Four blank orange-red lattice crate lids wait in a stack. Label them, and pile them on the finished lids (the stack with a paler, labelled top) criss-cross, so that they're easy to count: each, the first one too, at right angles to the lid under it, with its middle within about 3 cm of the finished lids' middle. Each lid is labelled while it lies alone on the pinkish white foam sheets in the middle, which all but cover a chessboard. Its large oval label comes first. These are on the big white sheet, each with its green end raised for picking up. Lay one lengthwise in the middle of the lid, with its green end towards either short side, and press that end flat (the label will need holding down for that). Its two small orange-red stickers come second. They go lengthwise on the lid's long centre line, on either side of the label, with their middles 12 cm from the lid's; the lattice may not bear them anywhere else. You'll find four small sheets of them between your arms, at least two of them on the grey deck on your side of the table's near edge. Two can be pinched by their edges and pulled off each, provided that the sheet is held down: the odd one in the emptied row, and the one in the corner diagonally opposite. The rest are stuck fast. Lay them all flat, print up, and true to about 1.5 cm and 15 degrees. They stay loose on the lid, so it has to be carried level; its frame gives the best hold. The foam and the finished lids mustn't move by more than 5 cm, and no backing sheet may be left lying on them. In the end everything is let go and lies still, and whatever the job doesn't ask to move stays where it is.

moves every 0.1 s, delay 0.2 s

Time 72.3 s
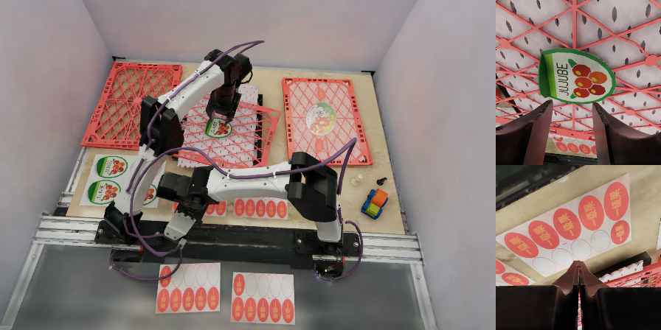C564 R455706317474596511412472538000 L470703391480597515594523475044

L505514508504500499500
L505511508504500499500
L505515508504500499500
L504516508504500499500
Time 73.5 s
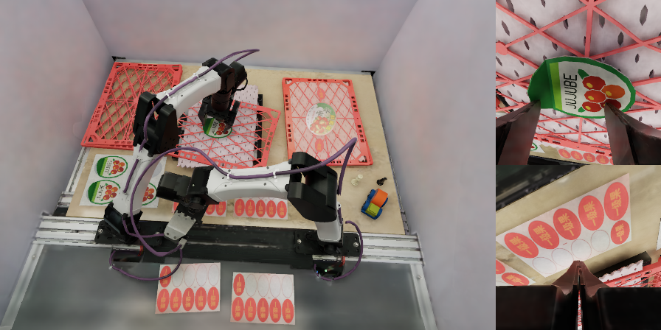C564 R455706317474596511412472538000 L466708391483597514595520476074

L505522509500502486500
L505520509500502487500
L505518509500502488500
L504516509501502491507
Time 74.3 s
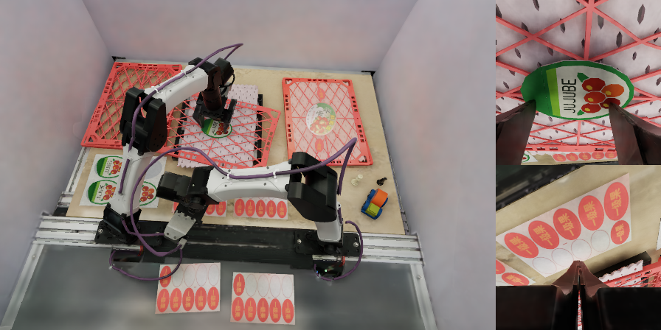C564 R455706317474596511412472538000 L466709391499600510597503476081

L500488509504502504500
L500474509504502504500
L500461505503502503500
L491465479499500501500
L481477453496497501500
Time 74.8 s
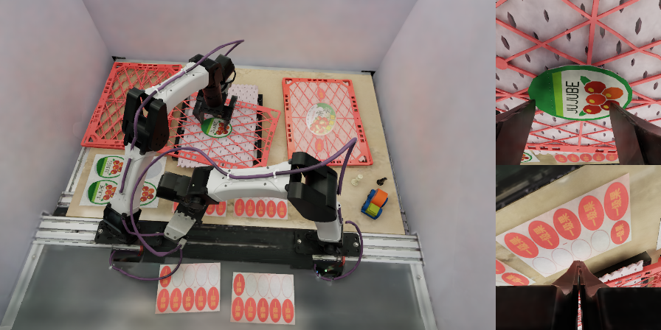C564 R455706317474596511412472538000 L466703395497599515597507477082

L470492426493494501462
L470490421496492498462
R493499502 L475488427502490495474
R487499503 L479493430504489494500
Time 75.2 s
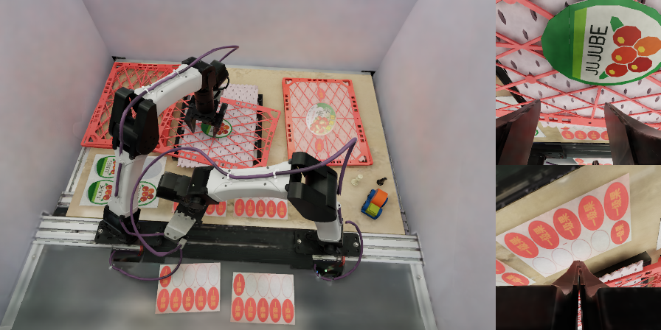C564 R455706317474596511412472538000 L453703371488599501597512481045

R470497507 L480502428502489494500
R453497511 L479507427500489495500
R457514510 L486515443500490494500
R472530508499499496500 L492521458501492494500
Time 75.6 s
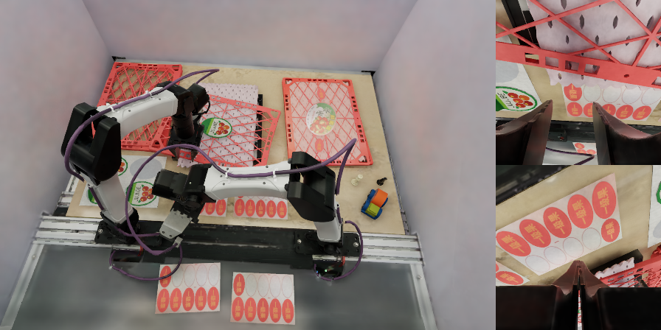C564 R445702319470595512413468538000 L440704347487599499599513490044

R493534504499499494500 L502521480502495494500
R496528503499498495500 L508519492502497494500
R495517502 L511509501503499494500
R494512502 L511505502503499494500
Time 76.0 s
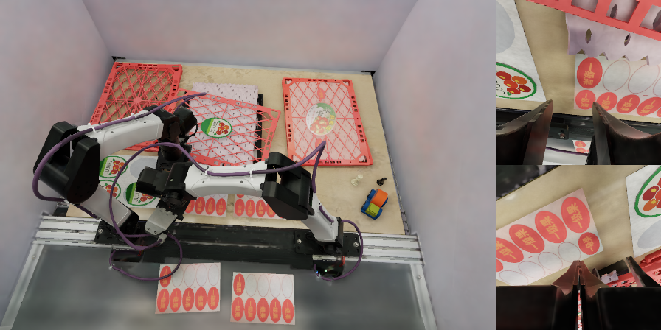C564 R442708320474596512412472539000 L436710339487599497599513495044

R494512501 L509502499501500496500
R494512501 L507502496500500496500
R494512501 L506501495500500497500
R494512501 L506501495500500497500
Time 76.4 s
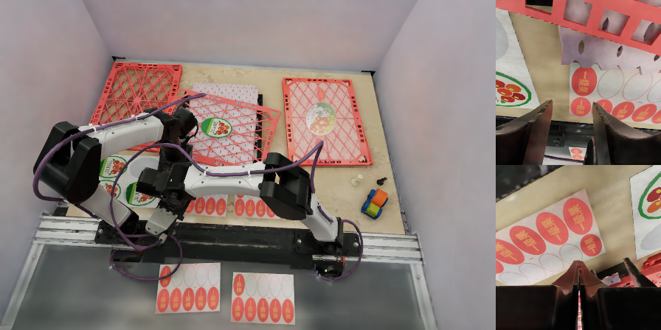C564 R442709320474596512412472539000 L438710340489599500599511496044

R494510501 L505501496500500497500
R494505500 L504499498
R494499500 L503498500
R495496499 L502497501
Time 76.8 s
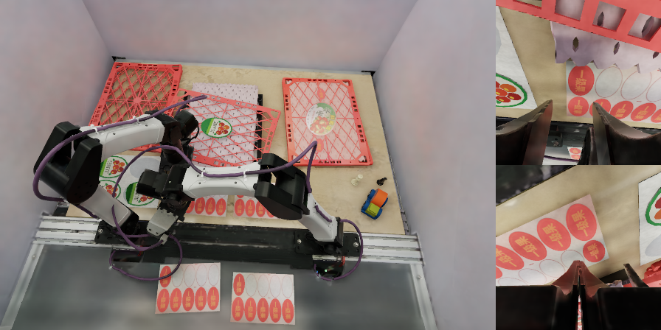C564 R442713321476597511411474538000 L439711339491600499600509496044

R497497499 L501498500
hold
hold
hold
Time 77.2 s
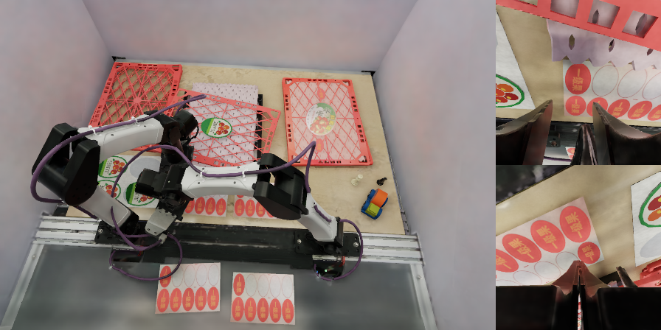C564 R441712321475596511411473537000 L440711339492600500600508497044

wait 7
R494503498 L503513501501501499500
R488506496 L507526502502501498500
R486515496 L507529501
R491527496 L506527502501501499500
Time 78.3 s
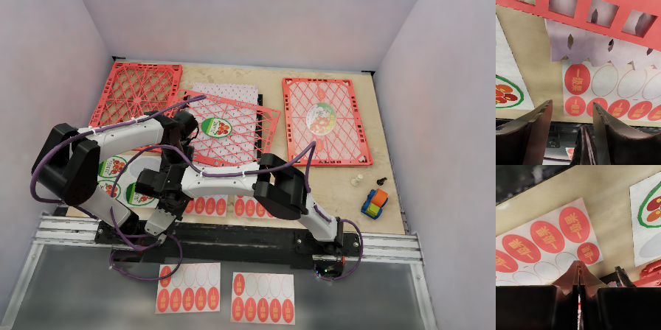C564 R438711321473596511412471537000 L440714338493600500600507496044

R498532495 L503522502500500500500
R499529495 L500520500499500501500
R500524495 L498518499
R503523494 L497516499
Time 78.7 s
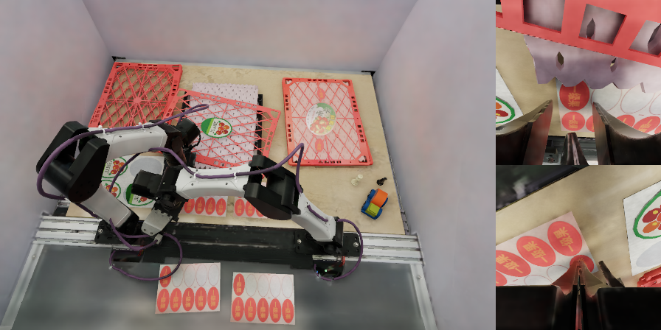C564 R436717322474596511412472537000 L440719337493600500600507495044

R506525493 L498514499499500500494
R507526493 L498514499499500500494
R507523493 L498513499499500501492
R506518493 L497513499
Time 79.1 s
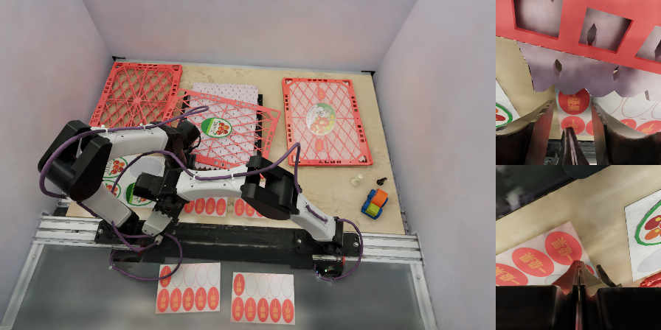C564 R436720322473596511412471537000 L441720337494600500600506495038

R505515493 L496513499499500502494
R505513493 L495513499499500502495
R506513493 L495513499499500503494
R507514493 L495513499499500503500
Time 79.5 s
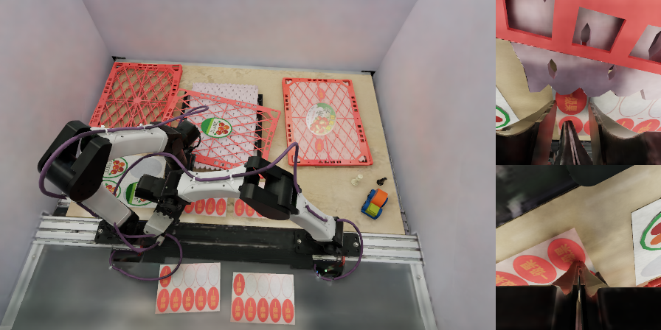C564 R436721321472595511412470537000 L441720337495600500600505495033

R506512494 L495512499499500503494
R506512494 L495512499499500503495
R506512494 L495512499499500503505
R506512494497500498500 L495512499
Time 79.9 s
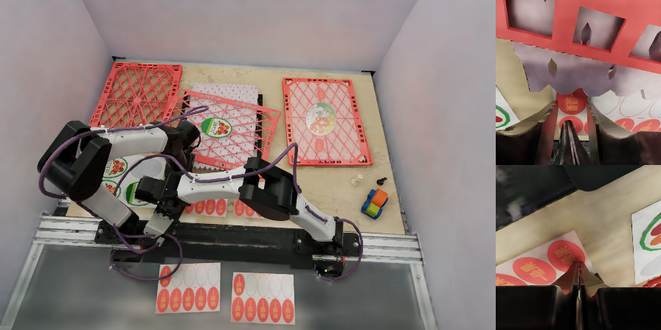C564 R436721321472595513412470537000 L441720337495600500600505495032

R506512494497500498500 L495512499
R506512495497500498500 L495512499
R506512494497500498500 L495512499
R506512494497500497500 L495512499
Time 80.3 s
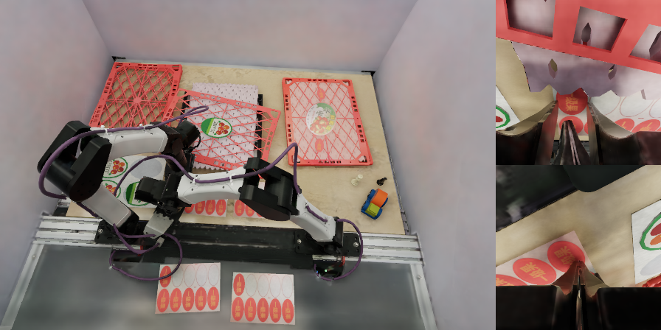C564 R436721321472595513412469537000 L441720337495600500600505495032

R506512494497500497500 L495512499
R506512494497500497500 L495512499
R506512494497500497500 L495512499
R506512494497500497500 L495512499
R506512494497500497500 L495512499
R506512494497500497500 L495512499
R506512494497500497500 L495512499
R506512494497500497500 L498506500
R506512494497500497500 L500500501
R506512494497500497500 L500496501
R506512494497500497500 L500492501
R506512494497500497500 L501488502
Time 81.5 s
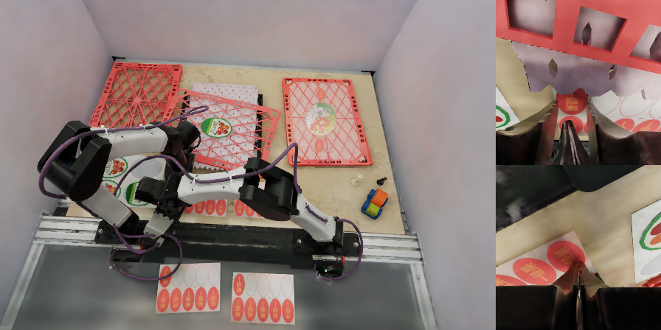C564 R436721321472595513412469537000 L441720337494600500600506495032

R506512494497500497500 L501484503
R506512494497500497500 L501480502
R506512494497500497500 L501477503
R506512494497500497500 L501473503500500500490
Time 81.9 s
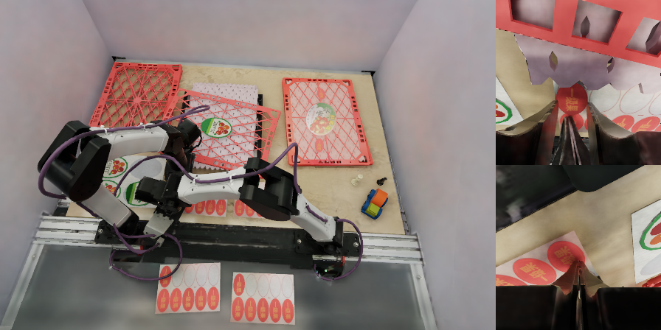C564 R436721321472595513413469537000 L441717337493600499600507495032

R506512494497500497500 L501470504
R506512494497500497500 L501477503500500500504
R506512494497500497500 L500485502
R506512494497500497500 L499492501
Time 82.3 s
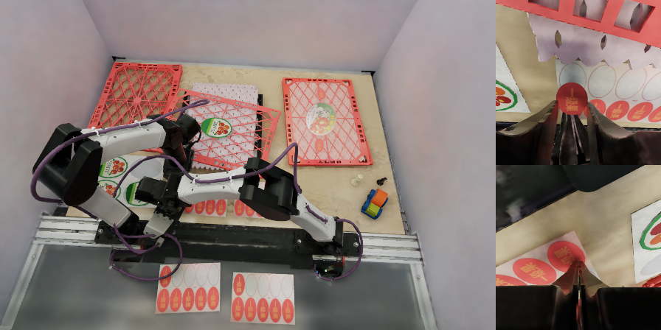C564 R436721321472595513413469537000 L441711338493600500600507495031

R506512494497500497500 L500494502500500500490
R506512494497500497500 L501494504
R506512494497500497500 L502494504501500500504
R506512494497500497500 L502494504
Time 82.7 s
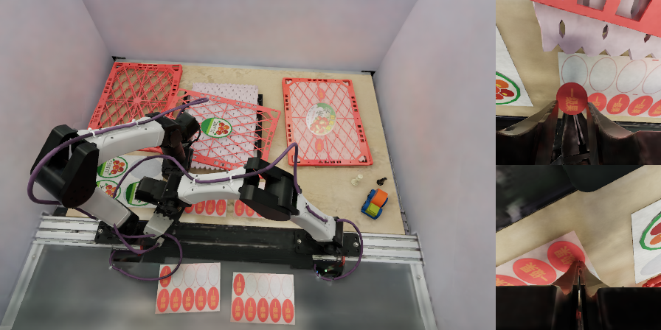C564 R436721321472595513413469537000 L440711337492600499600508495031

R506512494497500497500 L502496504
R506512494497500497500 L500498502500500500490
R506512494497500497500
R506512494497500497500 L500500500500500500504
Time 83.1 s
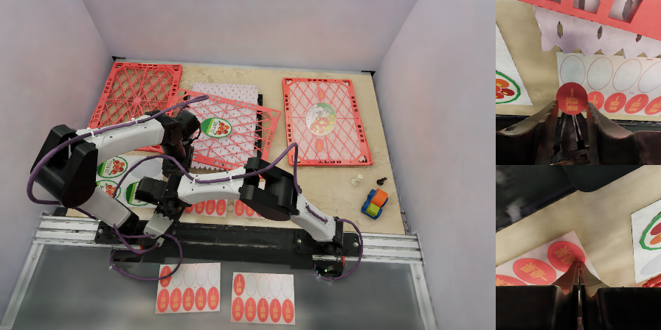C564 R436721321472595513413469537000 L441709338493600500600507495031

R506512494497500497500
R506512494497500497500
R506503494497500497500 L500493502500499500490
R506494494497500497500 L500485503
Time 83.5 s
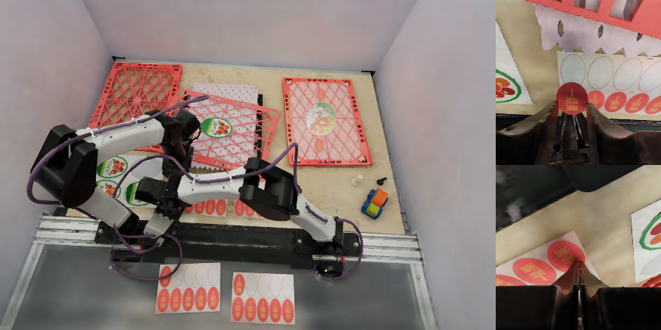C564 R436721321472595513413469537000 L441709338493600499600507495031

R513474494497498495500 L498473518500489500504
R520454493497497494500 L496465531500479499500
R545449492497491488540 L491473552499464500500
R565446493497486486540 L488490563496453500490
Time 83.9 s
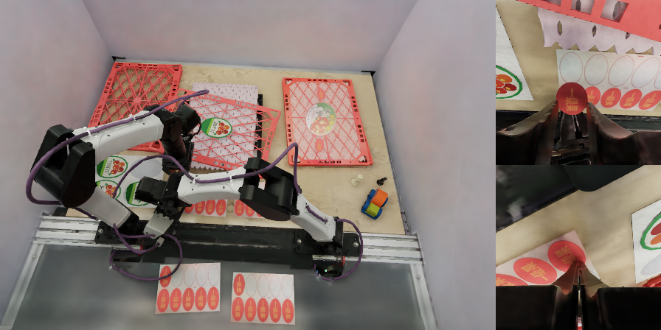C564 R440720320478597511411475537004 L442699345495600503600505506031

R582451494497481484536 L488505568493447500490
R593464495496478480506 L489510570493444500504
R579486497496480482500 L492507572495442499500
R562504500496483484500 L494505574497441499500
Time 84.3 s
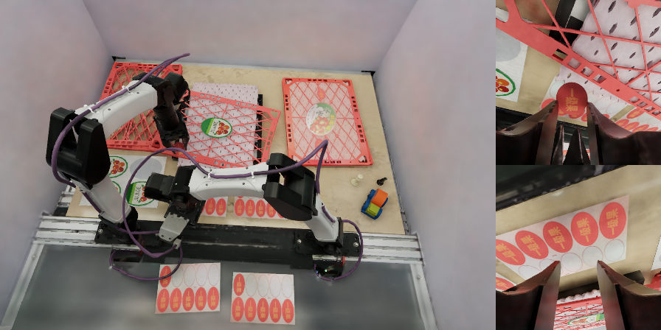C564 R461709316490599505404489524043 L439698369495600499584505553031

R537510501497489490500 L494509570496442498490
R519508501498492495500 L494513566495443498490
R507498502499495500500 L495525543494457499504
R502494502499497501500 L496535522494470499500
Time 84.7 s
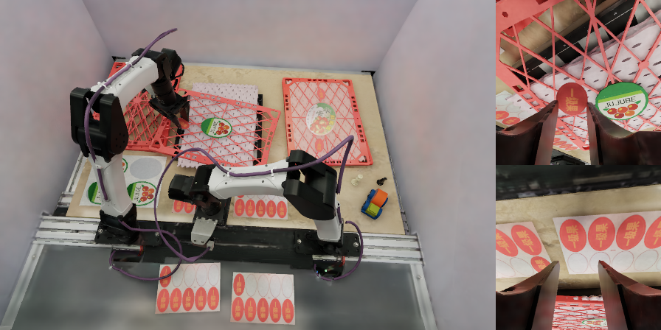C564 R473714314502600502401501515043 L439698391498600499550502586031

R501492503 L498533502494483500500
R501491503 L499528499496490500490
R502491503 L499523499497494500490
R501491503 L499520499497496500504
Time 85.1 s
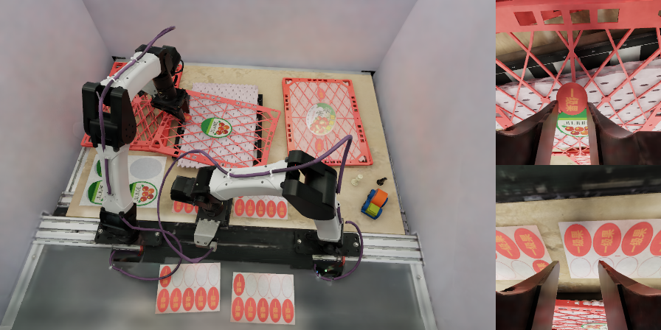C564 R473714314501600502401501514043 L438703396499600495529505595031

R502491503 L499518497497497500500
R502491501 L498518496496498500500
R502492500 L498518495496498500490
R502495499 L498516496496499500490
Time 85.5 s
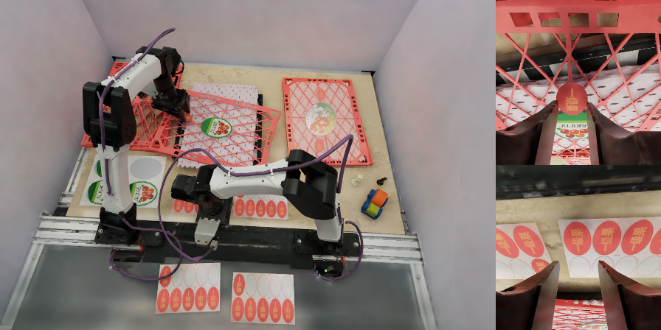C564 R473713315500600501401500513043 L439704397499600496528504596031

R501498500 L498515496496499500504
L498510498
L499504499
L499499500500499500490
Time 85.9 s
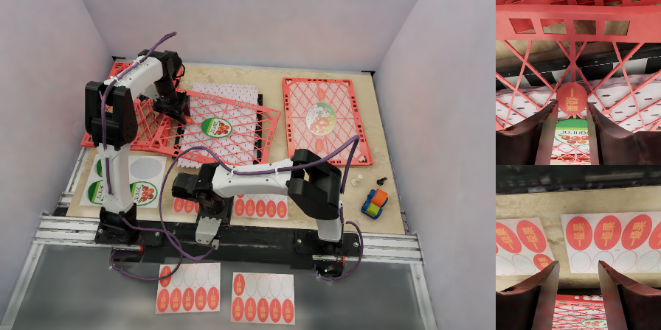C564 R474712315501600501401501512043 L438708396499600492527508596031

R498500500
R498500500 L500498500500500500504
R498500500
hold
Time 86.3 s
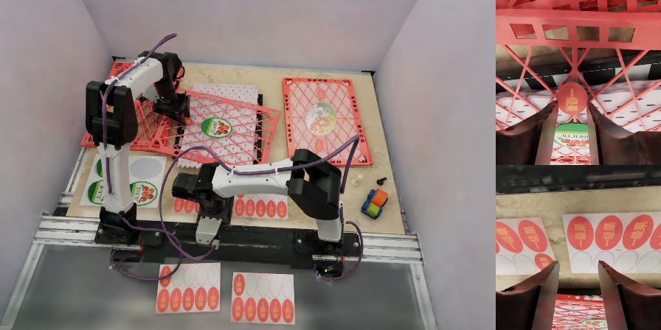C564 R474712315501600501401501512043 L438709396499600492526508596031

L500498501501500500490
hold
R500502500 L500498501501500500504
R500502500
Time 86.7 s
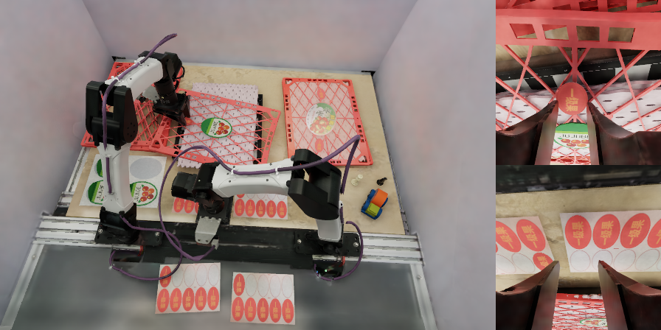C564 R473711315500600501401500512043 L438709396499600492526508596031

R500502500 L503500502
R500502500 L505501504501500500490
R500502500 L505502503
L505503503501501500504
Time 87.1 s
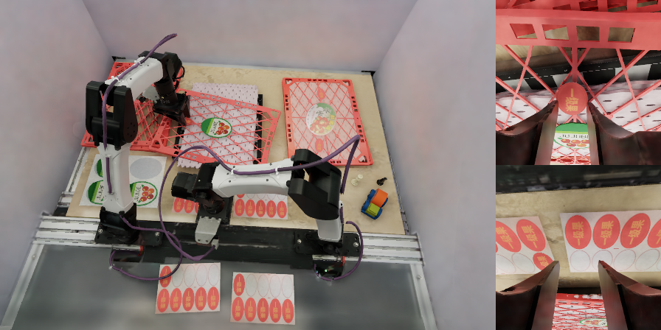C564 R473711315500600501401500512043 L438709396499600492526508596031

R500502500 L504505503
L504507502
L504507501500501500514
L504507499499501500509
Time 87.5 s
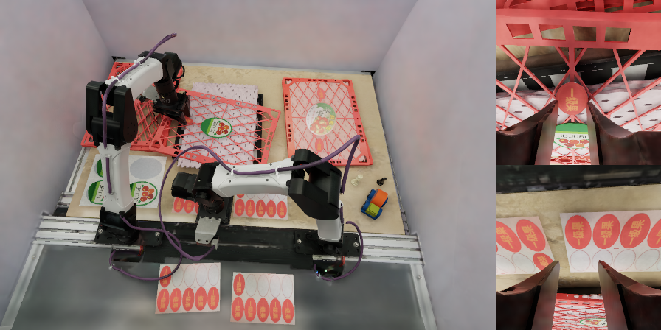C564 R473711315500600501401500512043 L438709397500600493526506596031

L503507498499501501507
L503507497
L503507497
L502506497
